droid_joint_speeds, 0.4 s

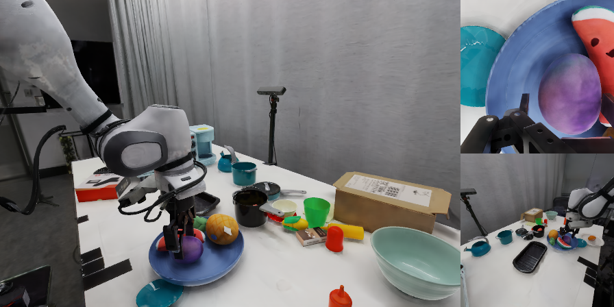R joints -7 14 6 -136 -3 151 45, 505 1 58, 0 0 -100, 68 74 0, 75. Camera 353 -469 440, 52 80 -29, 83 -56 -5

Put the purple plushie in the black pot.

[0.00, 0.02, 0.00, -0.02, -0.02, 0.05, 0.01, 0.14]
